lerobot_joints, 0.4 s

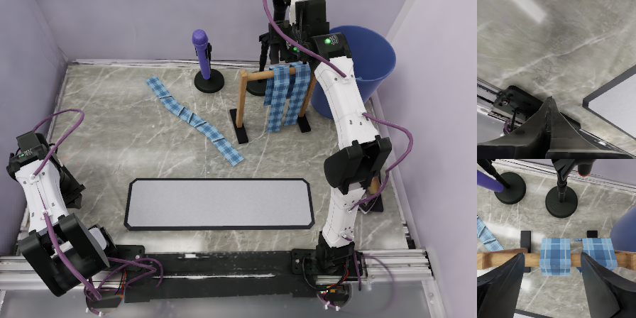R joints 18 113 129 -52 2 2, 496 -158 318, 78 22 -59, 26 -97 -1, 66. L joints 34 61 44 -64 -2 -10, 124 390 92, 12 11 -99, 70 -72 0, 0. Camera -217 -6 980, 49 -4 -87, 1 -100 6
{"right_j1.pos": 17.7, "right_j2.pos": 113.2, "right_j3.pos": 128.6, "right_j4.pos": -52.4, "right_j5.pos": 1.5, "right_j6.pos": 1.7, "right_grip.pos": 75, "left_j1.pos": 34.1, "left_j2.pos": 60.9, "left_j3.pos": 44.2, "left_j4.pos": -64.4, "left_j5.pos": -1.8, "left_j6.pos": -10.0, "left_grip.pos": 0}

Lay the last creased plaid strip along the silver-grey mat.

{"right_j1.pos": 21.4, "right_j2.pos": 95.8, "right_j3.pos": 105.7, "right_j4.pos": -48.6, "right_j5.pos": 0.6, "right_j6.pos": 0.6, "right_grip.pos": 75, "left_j1.pos": 34.1, "left_j2.pos": 60.9, "left_j3.pos": 44.2, "left_j4.pos": -64.4, "left_j5.pos": -1.8, "left_j6.pos": -10.0, "left_grip.pos": 0}
